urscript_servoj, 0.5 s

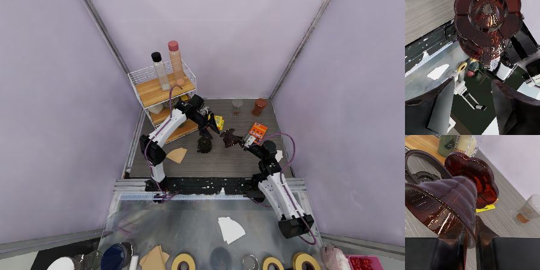R joints 12 28 23 -1 -35 -26, 230 -166 226, 67 74 -8, 70 -60 39, 10. L joints -36 106 110 -70 47 -47, 231 -34 275, -20 -76 -62, 12 -65 75, 50. Camera -155 16 951, 49 2 -87, 0 -100 -2
servoj([0.2133, 0.4893, 0.4097, -0.0157, -0.6155, -0.4538]) # right
rq_move(227) # right
servoj([-0.6262, 1.8580, 1.9181, -1.2133, 0.8182, -0.8231]) # left
rq_move(108) # left

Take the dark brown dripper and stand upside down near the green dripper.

servoj([0.2097, 0.4906, 0.3798, 0.0582, -0.6517, -0.4547]) # right
rq_move(255) # right
servoj([-0.6300, 1.8552, 1.9096, -1.1937, 0.8477, -0.8273]) # left
rq_move(106) # left
